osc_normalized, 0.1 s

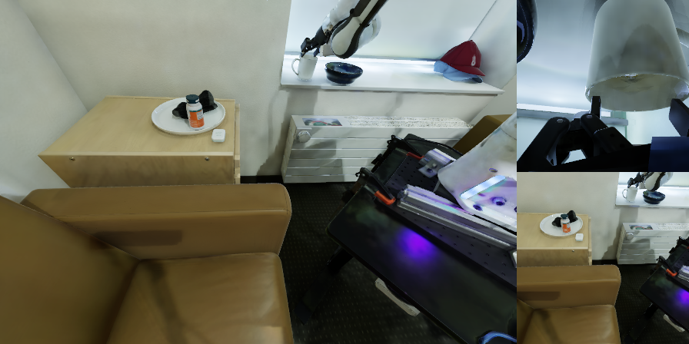R 732 -322 108, 64 -28 -71, 42 91 2, 68. Camera 157 572 353, 47 -50 -72, -69 -73 5

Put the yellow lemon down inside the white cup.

[-0.069, -0.030, 0.025, 0.066, 0.010, -0.078, -0.54]
